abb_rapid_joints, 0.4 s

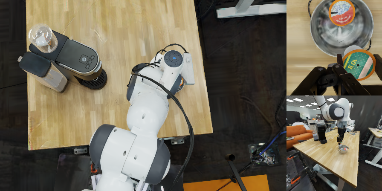R joints -16 26 -1 -121 1 147 -119, 554 -171 122, 1 0 -100, -98 -18 -1, 51. Camera 192 -96 1471, 21 2 -98, 10 -100 0
MoveAbsJ [-16.3,25.7,-0.8,-121.2,0.9,147.4,-118.9], vmax, fine, tool0;
g_MoveTo 50.8;

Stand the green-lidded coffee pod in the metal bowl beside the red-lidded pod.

MoveAbsJ [-17.4,30.1,-0.4,-113.6,1.0,143.5,-121.2], vmax, fine, tool0;
g_MoveTo 10.8;
